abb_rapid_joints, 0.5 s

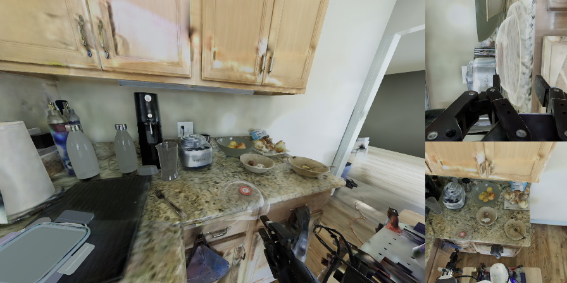R joints 108 47 -19 -125 -69 103 77, 270 385 25, 97 -23 -6, -6 1 -100, 46. Camera 83 654 392, 87 -38 -31, -38 -92 4
MoveAbsJ [107.7,46.7,-18.7,-125.2,-69.0,102.6,77.4], vmax, fine, tool0;
g_MoveTo 46.5;

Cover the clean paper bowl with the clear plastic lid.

MoveAbsJ [107.0,53.8,-18.3,-119.5,-67.1,100.2,77.8], vmax, fine, tool0;
